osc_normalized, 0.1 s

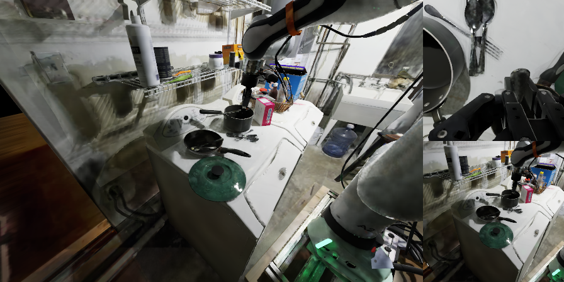R 509 -42 198, 1 5 -100, -67 74 3, 19. Camera 79 477 478, 65 -49 -58, -60 -80 2

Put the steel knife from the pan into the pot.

[0.005, -0.076, 0.088, -0.027, 0.046, -0.157, 1.00]
